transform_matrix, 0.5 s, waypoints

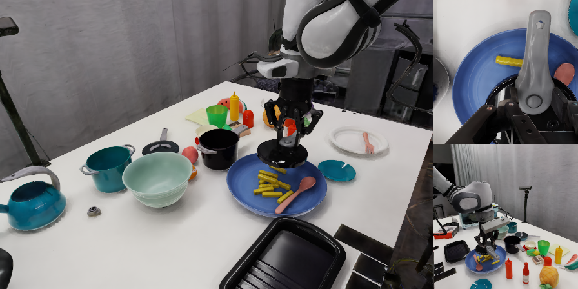R 565 1 125, 1 2 -100, -99 -13 -1, 42. Camera 295 572 492, 57 -63 -53, -76 -65 -4
matrix: 0.130 -0.991 0.010 0.565 -0.991 -0.130 0.017 0.001 -0.016 -0.012 -1.000 0.125; gripper: 0.042

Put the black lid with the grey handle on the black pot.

matrix: 0.005 -1.000 -0.004 0.715 -1.000 -0.005 -0.004 0.012 0.004 0.004 -1.000 0.139; gripper: 0.002
